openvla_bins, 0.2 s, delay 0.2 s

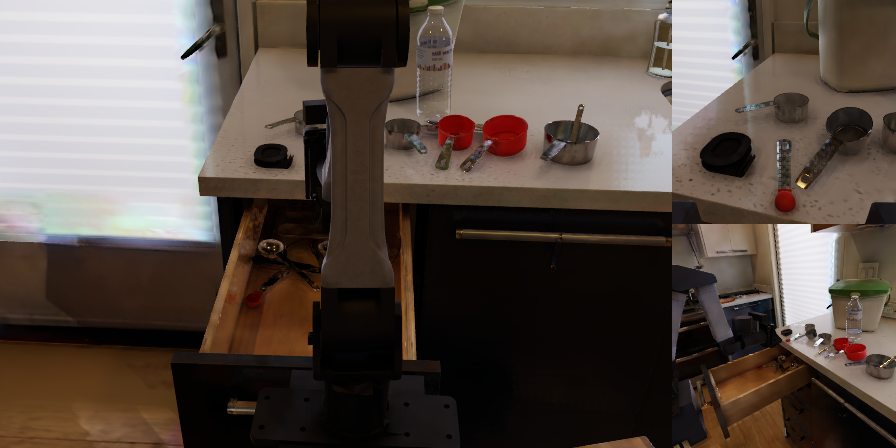R -13 -69 1122, -18 -40 90, 98 -9 16, 31. Camera 553, 0 -86 -52

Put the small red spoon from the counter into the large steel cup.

125 122 139 130 127 128 106
